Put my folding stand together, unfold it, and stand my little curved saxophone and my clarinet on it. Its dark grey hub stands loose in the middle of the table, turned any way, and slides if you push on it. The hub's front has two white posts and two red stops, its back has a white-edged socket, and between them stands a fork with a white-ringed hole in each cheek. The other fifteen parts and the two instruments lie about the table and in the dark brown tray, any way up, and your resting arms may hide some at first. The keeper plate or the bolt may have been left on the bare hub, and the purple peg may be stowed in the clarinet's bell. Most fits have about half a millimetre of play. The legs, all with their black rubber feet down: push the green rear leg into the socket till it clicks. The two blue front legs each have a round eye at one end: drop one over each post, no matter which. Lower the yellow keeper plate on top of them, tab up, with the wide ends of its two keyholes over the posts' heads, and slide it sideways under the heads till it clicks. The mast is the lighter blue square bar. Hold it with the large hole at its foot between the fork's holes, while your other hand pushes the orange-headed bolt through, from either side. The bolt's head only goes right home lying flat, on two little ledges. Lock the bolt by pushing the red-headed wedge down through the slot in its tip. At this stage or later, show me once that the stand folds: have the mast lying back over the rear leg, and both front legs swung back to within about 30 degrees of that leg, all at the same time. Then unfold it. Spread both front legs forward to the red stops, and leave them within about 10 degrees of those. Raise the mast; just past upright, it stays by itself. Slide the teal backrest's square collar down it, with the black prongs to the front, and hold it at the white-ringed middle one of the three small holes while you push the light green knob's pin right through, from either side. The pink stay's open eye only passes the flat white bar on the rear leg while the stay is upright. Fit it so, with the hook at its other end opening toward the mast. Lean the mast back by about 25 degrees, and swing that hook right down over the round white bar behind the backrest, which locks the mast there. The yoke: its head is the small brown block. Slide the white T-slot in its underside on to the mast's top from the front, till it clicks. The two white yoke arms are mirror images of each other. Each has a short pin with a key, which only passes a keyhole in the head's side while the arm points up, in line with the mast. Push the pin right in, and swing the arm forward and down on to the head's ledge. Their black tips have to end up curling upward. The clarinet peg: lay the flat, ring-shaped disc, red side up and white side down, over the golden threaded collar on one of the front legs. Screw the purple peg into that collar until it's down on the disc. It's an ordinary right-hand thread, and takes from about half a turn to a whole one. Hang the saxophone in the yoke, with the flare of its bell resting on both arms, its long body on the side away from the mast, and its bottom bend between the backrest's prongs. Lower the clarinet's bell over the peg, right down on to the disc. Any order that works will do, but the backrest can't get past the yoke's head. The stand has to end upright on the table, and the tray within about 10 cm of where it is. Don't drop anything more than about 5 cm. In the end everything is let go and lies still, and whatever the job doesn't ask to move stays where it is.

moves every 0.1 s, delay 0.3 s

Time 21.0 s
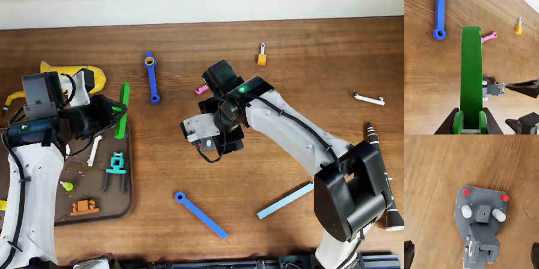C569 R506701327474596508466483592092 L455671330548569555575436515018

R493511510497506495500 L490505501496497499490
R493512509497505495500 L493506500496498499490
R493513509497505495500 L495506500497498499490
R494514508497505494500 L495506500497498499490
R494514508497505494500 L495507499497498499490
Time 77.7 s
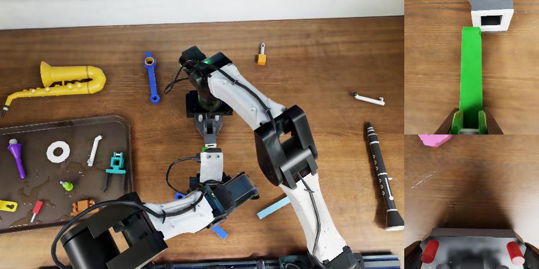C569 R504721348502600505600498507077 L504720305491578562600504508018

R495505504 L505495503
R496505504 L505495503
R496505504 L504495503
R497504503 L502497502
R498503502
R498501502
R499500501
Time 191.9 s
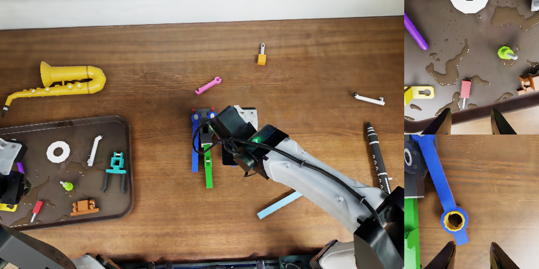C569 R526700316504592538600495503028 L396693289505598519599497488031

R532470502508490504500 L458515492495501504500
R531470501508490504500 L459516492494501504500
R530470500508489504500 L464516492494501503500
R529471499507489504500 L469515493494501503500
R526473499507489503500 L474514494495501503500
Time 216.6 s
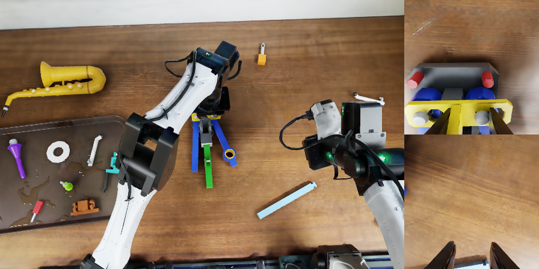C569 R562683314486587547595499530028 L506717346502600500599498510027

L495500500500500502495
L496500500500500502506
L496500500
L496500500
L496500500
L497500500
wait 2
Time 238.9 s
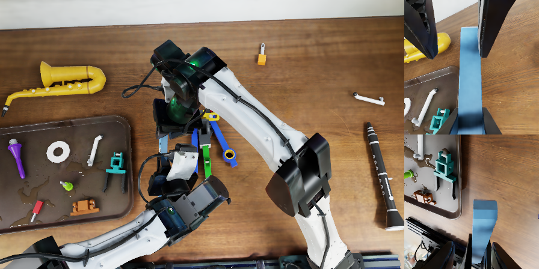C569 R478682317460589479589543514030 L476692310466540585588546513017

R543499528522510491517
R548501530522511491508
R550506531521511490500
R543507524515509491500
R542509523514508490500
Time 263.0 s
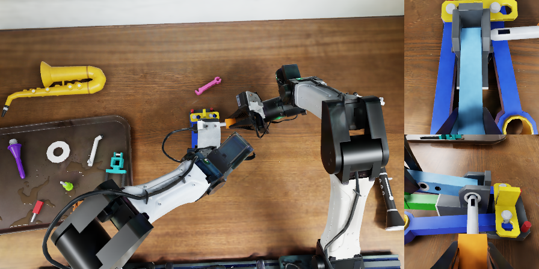C569 R518712338409540488487499599022 L503712320493581558600501510017

R500502500
R500502499
hold
hold
hold
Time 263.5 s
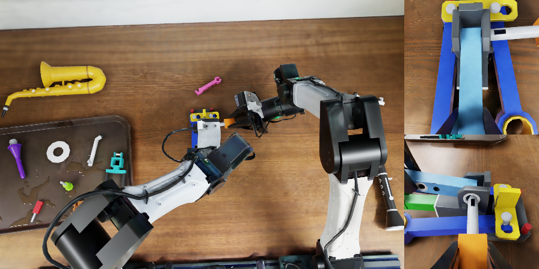C569 R517713338409540488486499599022 L503712320493581558599501510017

hold
R497500499499501500490
R493500498
R490500497498502500490
R489500495497503499490
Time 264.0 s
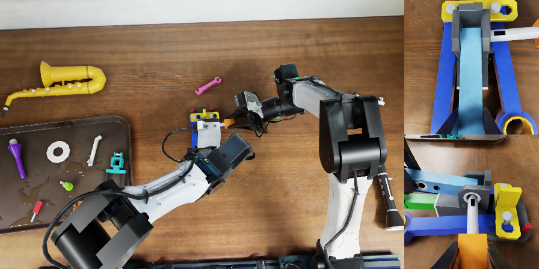C569 R517713338409540487486499599022 L503712320493581558599501510017

R489499492495504498490 L504501498
R488498492496504497490 L506501497498502498490
R487498491496503496490 L506501497498503498490
R486498491496503495490 L508501496498503498490
R488498491496502495490 L509501496498504498490
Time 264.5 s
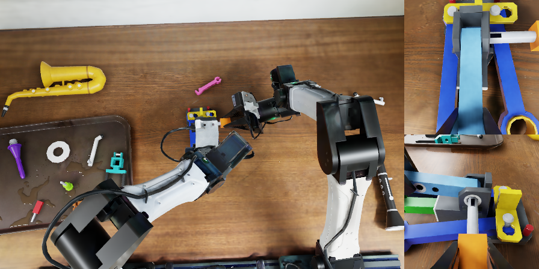C569 R514713339408537490488498599022 L501711321490580559599502513017

R487498490497501495490 L508501497498503498490
R485498490498501496490 L509501497498503497490
R484498490499501496490 L509501497498503497490
R482497489498501496490 L509501496498503497490
R481497488498500496490 L510501496498504497490
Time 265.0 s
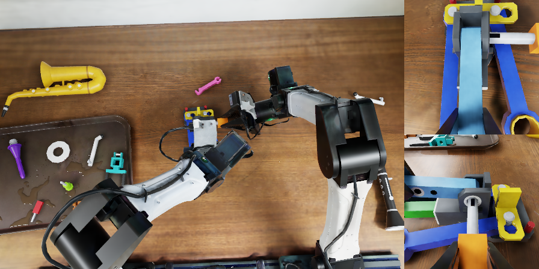C569 R513713339408537493492501600022 L500711321489580559599503514017

R480497488499500496490 L510501496498504497490
R482497488499499496490 L511501496498504497490
R483497488499498496490 L513501495498505497490
R484498488499498497490 L514501495497505496490
R484498488500498497490 L513501495497505496490
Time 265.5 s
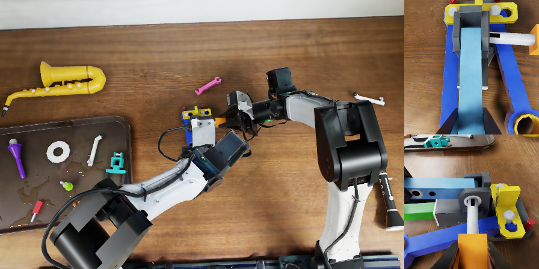C569 R511713339408538496496501600022 L498711322487579560599504516017

R484498488500497497490 L514501495497505496490
R485498488500497497490 L514501495497505496490
R484497488501497497490 L514501495497505496490
R484498488501497497490 L514501495497505496490
R485498488501497497490 L514501495497505496490
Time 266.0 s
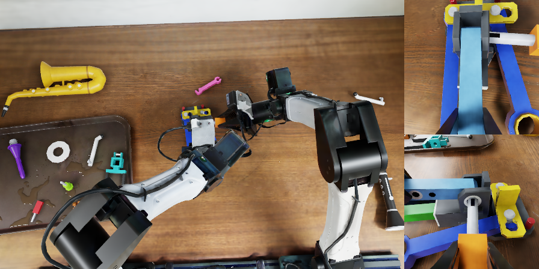C569 R511713339408538496497503600022 L498711322487579560599504516017

R485498488501497497490 L513501495497505496490
R484497488501497497490 L513501495497505496490
R484498488501497497490 L513501495497505496490
R484498488501497497490 L514501495497505496490
R492499492500498498490 L514501495497505496490
R497499495500499499490 L513501495497505496490
R501500498 L514501495497505496490
R504500500500500500490 L513501495497505496490
R506500502 L513501495498505497490
R505501502 L512500496498504497490
R506500502 L510499497499504498490
R507500502 L509499498500503498490
R507500502 L508499498500503499490
R508500503 L506499499
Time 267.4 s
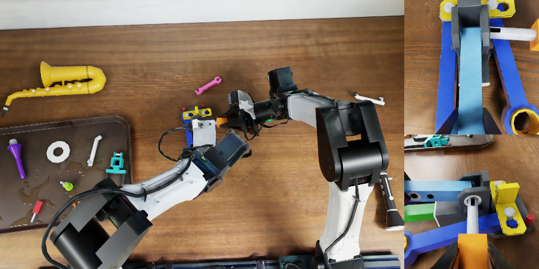C569 R512713339408538495496503600022 L500712321489580558599503514017

R509500504 L504499499
R507500504 L503499500
R504500503 L502499501
R503500503
R503500503
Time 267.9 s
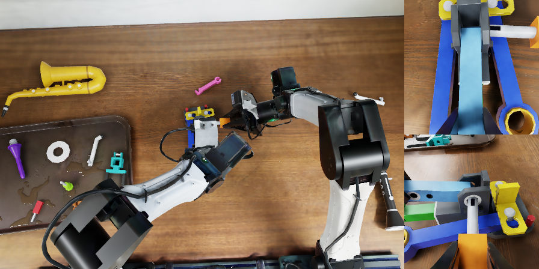C569 R514713339408538494496504600022 L501712320492581558599501513017

R503500503
R503500503
R502500502
R502500502
R501500501
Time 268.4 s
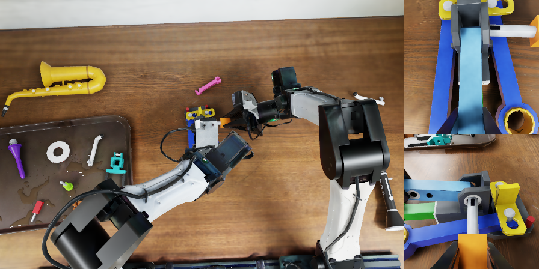C569 R515713339408538494495503600022 L501712320492581558599502512017

R501500502
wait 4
L499498502
L499498504500499499490
L499498505
L499498506501498499490
L498498506
L497498506
L497498505
L497498505
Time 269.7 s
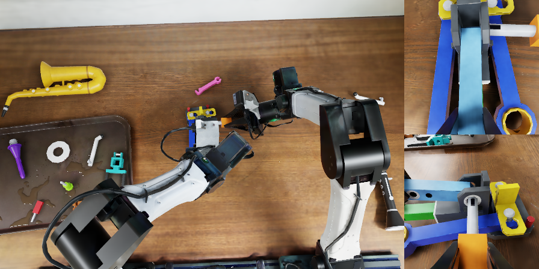C569 R515713339408538495496504600022 L502712320493581558599501511017

L497498505
L497498505
L497498505
L497498505
L497498505
L497498504
L497499504
L497499503
L497499503
L497499503
L497499502
L497499502
L497499502
L497499502
L497499502
L497499502
L498499501
L498499501
L498499501
L498499501
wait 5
L498499502
L498499503
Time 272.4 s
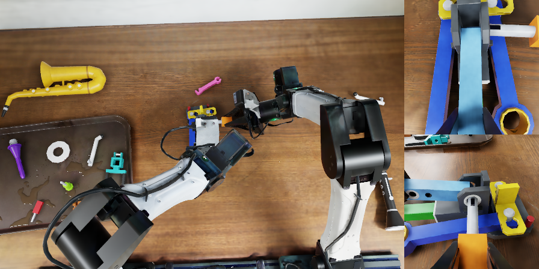C569 R515713340408538495496503600022 L502712321493581558599500511017

L499499504500498500490
L499499505
L499499505
L499499504
L498499503
L498499503
L498499503
L499500502
hold
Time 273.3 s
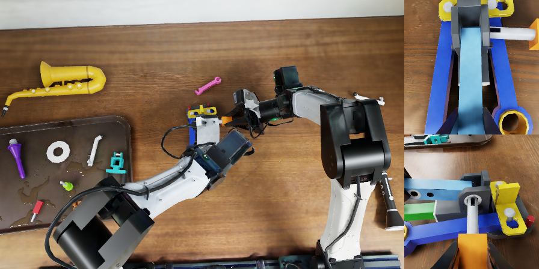C569 R516713340408538496496503600022 L503712322493581558599500512017

hold
hold
L498502498
L498504495
L498504495
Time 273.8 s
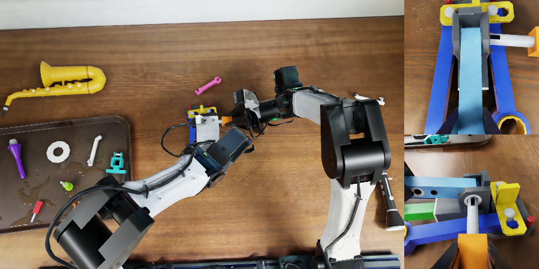C569 R516713340408538496496503600022 L503711323493581559599499513017

L498504495
L499505495
L500506494498502502490
L499508493498502502490
L499509493498501502490
L498509493498501502490
L498509494498501502490
L498509494498501502490
L498509493498501502490
L498509493498501502490
L498509494498501502490
L498508494498501502490
L498506495
L498503497
L498502499
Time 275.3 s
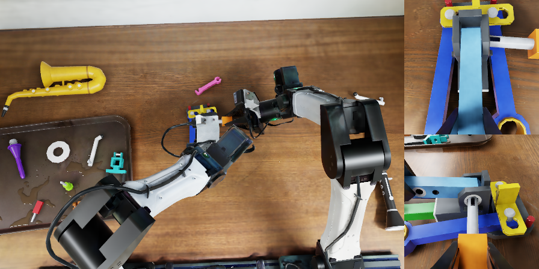C569 R516713340408539496496503600022 L503711323492580559599500513017

L498501499
L498501500
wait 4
R503500500500498499490
R505499502500496498490
R506499505502495498490
R507499510507493499490
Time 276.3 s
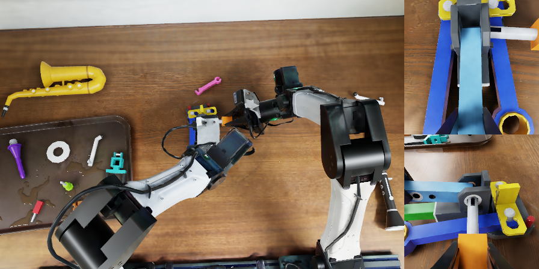C569 R516713340408539495496503600022 L503712322492581558599500512017

R508499511508492498490
R508499511510493499490
R506499510510496499490
R506499509509498499490
R506499508506499499490
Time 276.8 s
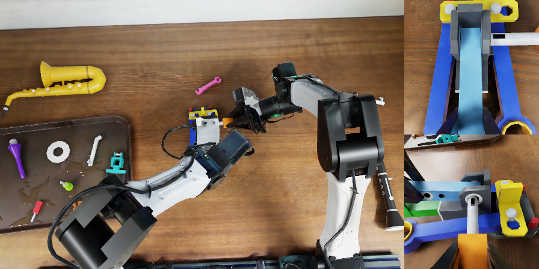C569 R516713339410540486489510599022 L502713322492581558599501512017

R505499508505500499490
R505499508504500499490
R505500507503501499490
R504500506
R503500504
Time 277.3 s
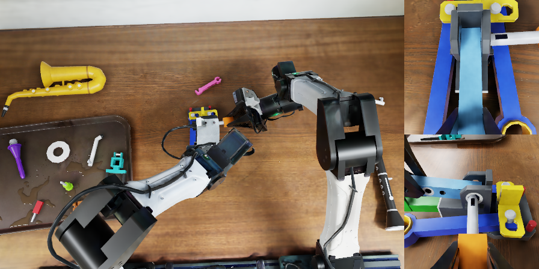C569 R517713339410541485485504599022 L502713322492581558599501512017

R501500503
R500500502
hold
hold
R501500499
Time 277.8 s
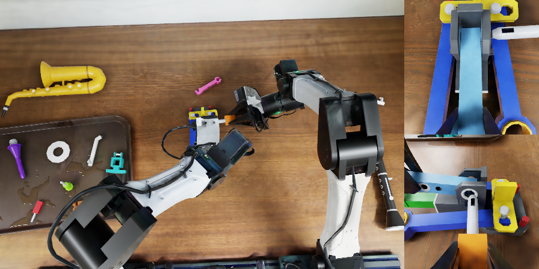C569 R518712341410542486486502599022 L502713322492581558599501512017

R502499498
R503499497
R503499496
R502499496
R501499495
R500499495
R500499495
R500499495
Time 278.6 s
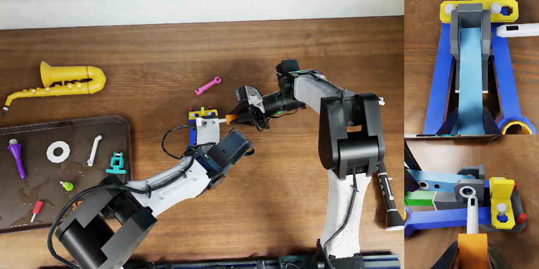C569 R519712341410542487487502599022 L502713322492581558599501512017

R500499495
R500499495
R500498496
R500497498
R500496500
R500496500
R500496500
R500496501
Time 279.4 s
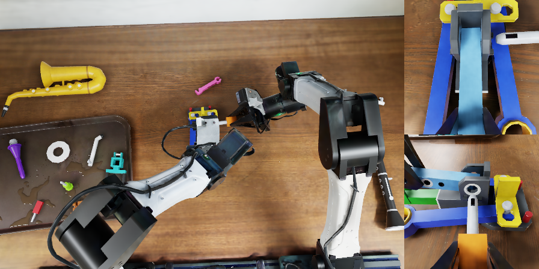C569 R519713340410542486486503599022 L502713322492581558599501512017

R500495501
R500496501
R500497501
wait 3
R498500500
R496499499
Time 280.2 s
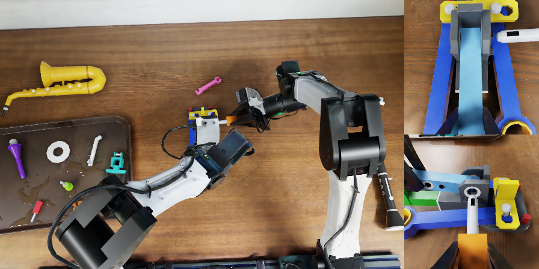C569 R519712340410542487486502599022 L502713322492581558599501512017

R495499499499499500490
R493499498
R492500499500498500490
R491500500
R492500500
R492500500
R493500501
R494500501
R494500501
R494500501
R495500501
R497500502
R498500503
R499500502
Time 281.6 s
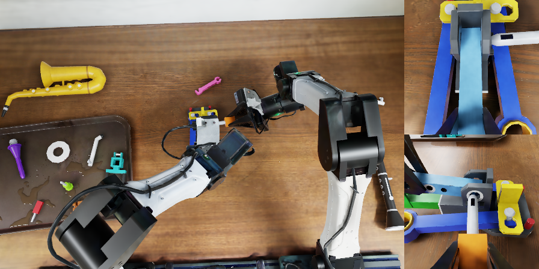C569 R517712339410542486485502599022 L502713322492581558599501512017

hold
hold
hold
R498501500
R498502499
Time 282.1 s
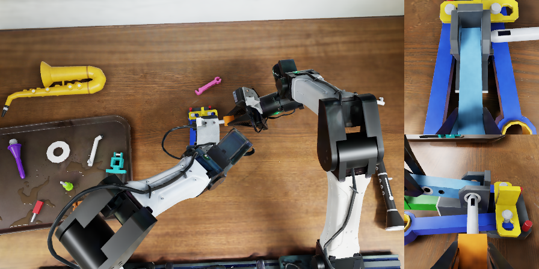C569 R517712340411542486485502599022 L502713322492581558599501512017

R497502499500499501490
R496502499
R497502499
R497502498
R497502499
R497502499
R497502499
R498502498
R498502498
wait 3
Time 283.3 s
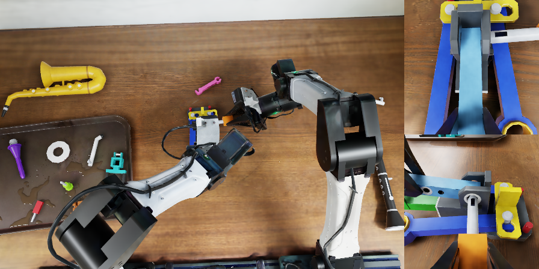C569 R516712340411543485484502599022 L502713322492581558599501512017

hold
hold
R497500499
R493500498499501500490
R490500496499502500490
R489500493497503500490
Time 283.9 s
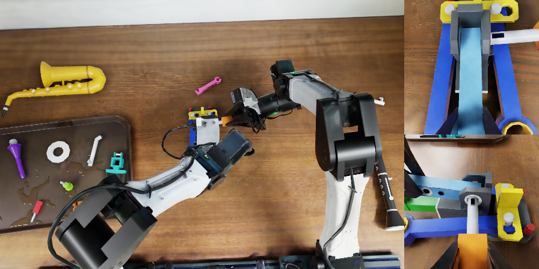C569 R516712340411542485484501599022 L502713322492581558599501512017

R490499493496503498490 L502500498
R489498492497503496490 L503501498
R487498492498502495490 L503501498
R486497492498502494490 L503501498
R488498492498502494490 L503501498
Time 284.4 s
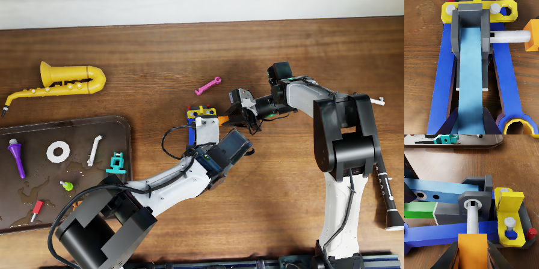C569 R513713340408537488487500599022 L502712322490580559599502513017

R488498492499502494490 L503501498
R491498492499502494490 L503501498
R489498492499502494490 L502501498
R486498492500502495490 L502501498
R486499492500501495490 L503501498
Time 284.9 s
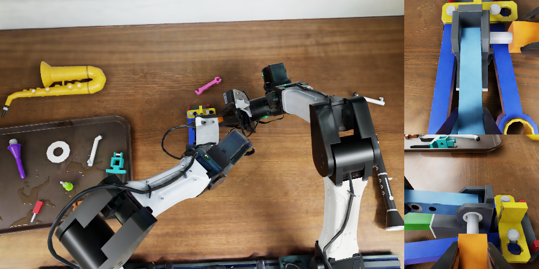C569 R509713340408537490489501599022 L501712323490580559599502514017

R488499492499501495490 L503501498
R490499492498500495490 L505501497
R490499492498500495490 L505501498
R490498492499500495490 L505501498
R490498492499500495490 L504501498
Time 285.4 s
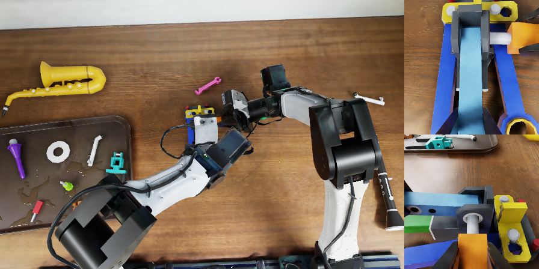C569 R508713340408538492492500600022 L501712323489580559599503514017

R490499492499500495490 L504501498
R490499492499499495490 L504501498
R490499492499499495490 L504501498
R490498493499499495490 L504501498
R490498493500499495490 L504501498
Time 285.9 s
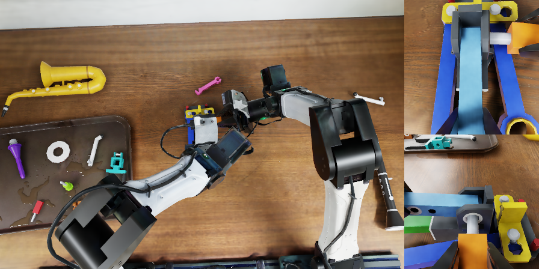C569 R508713340408538492492501600022 L501712323489580559599503514017

R490498493500499495490 L504501498
R490499493499499495490 L504501498
R490499493499499495490 L504501498
R499500497499500497490 L504501498
R507501501499501499490 L504501498
R509500502 L504501498
R512500502 L504501498
R513501502 L503501498
R514501503 L501501499
R516501503
R513501504 L497502500
R514501504 L496501500
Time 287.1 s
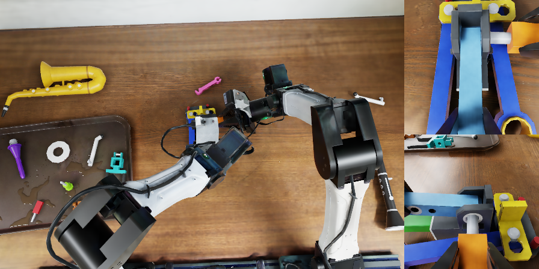C569 R510713339408538491492502600022 L502712323492581558599501513017

R515501505 L494501501500499503490
R516501505 L494501501501499503490
R517501506 L493501502501498503490
R519501506502502500490 L492501502501498503490
R520501507503502500490 L491501502501498503490
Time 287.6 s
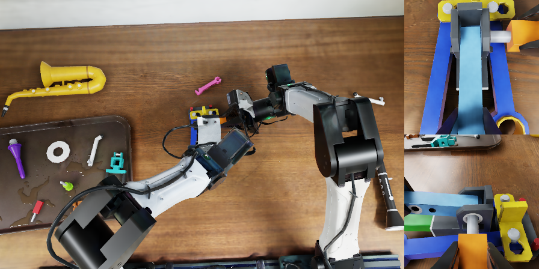C569 R512713339408538490490503599022 L504712322494582558599499511017

R518501507503502500490 L491501503501497503490
R516501508503503500490 L491501502501497503490
R516501508503503500490 L491501502501497503490
R516501507503503500490 L492500503501498503490
R516501508503503500490 L492500503501498503490
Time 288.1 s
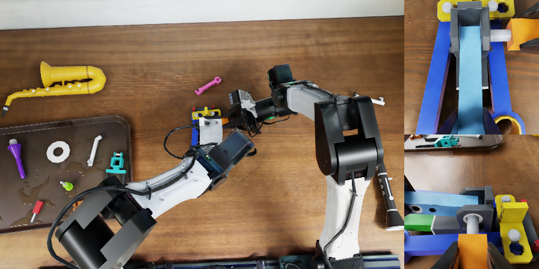C569 R513713339408537488489504599022 L505712321496582557599498510017

R515501507503503499490 L493500503501498503490
R515501507503503499490 L492501503501498503490
R515501507503503499490 L493500503502498503490
R515501507503503499490 L493500503501498503490
R515501507502503498490 L493500503501498503490
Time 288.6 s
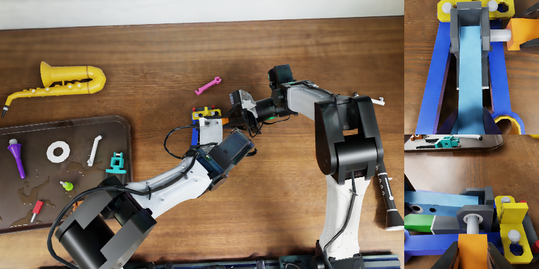C569 R513713339408536488489503599022 L505712321496582557600498510017

R515501507502503498490 L493500503502498502490
R515501508502503498490 L493500503502498502490
R515501508502503498490 L493501502502498502490
R515501508502503499490 L493501502502498502490
R515501507502504499490 L493501502501498503490
R515501507502504498490 L492501502501498503490
R515501507502504498490 L493500502502498502490
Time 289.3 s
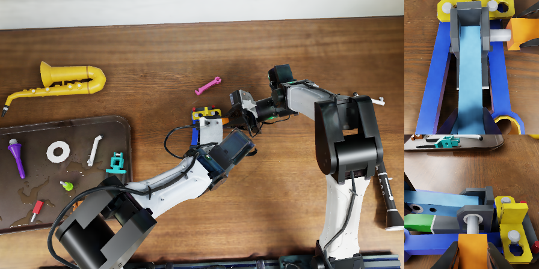C569 R513713339408536488488503599022 L505712321496582557600498510017

R515502506501504498490 L493500504502497502490
R515502506501504498490 L492499505502497502490
R515501506501504498490 L492499506502497502490
R515502506501504498490 L492498508502497501490
R515502506501504498490 L492498508502497501490
R515502506501504498490 L492498507502497502490
R515502506501504498490 L492498507502497502490
R515502506501504498490 L492498508502497501490
R515502506501504498490 L492498508502496501490
R515502506501504498490 L492498507502497502490
R515502506501504498490 L492498508502497501490
R515502506501504498490 L492498508502496501490
R515502506501504498490 L492498507502496501490
R515502506501504498490 L492498508502497501490
R515502506501504498490 L492498508502497501490
R515502506501504498490 L492498507502497501490
R515502506501504498490 L492498507502496502490
R510501503500502498490 L492498507502496502490
R505501499500500499490 L492497508502496501490
R508501501 L492497508502496501490
R512501501 L492498508502496501490
R515500502502500498490 L492498508502496501490
R517501502502501497490 L492498508502497501490
R520501502503501497490 L492498508502496501490
R522501502503502498490 L491498507502496502490
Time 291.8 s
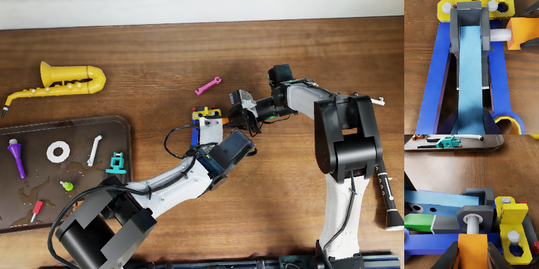C569 R513713339408536487487503599022 L505712321496582557600499510017

R520501502503502498490 L490498507503496503490
R521501502504502498490 L488498508503496503490
R523501503504502498490 L487498508503495504490
R522501503504502497490 L486498508503495504490
R520501504504502497490 L485498508503495504490
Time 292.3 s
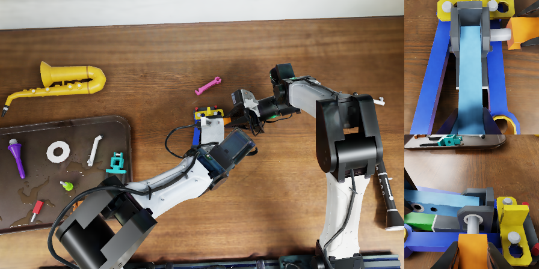C569 R515712339408537486487503599022 L507712321498582557600496509017

R518501504504502498490 L483498509503494505490
R518501504504502498490 L483498509503494505490
R518501504504502498490 L483498509503494505490
R518501504504502498490 L483498509504494505490
R518501504503502497490 L483498509504494505490
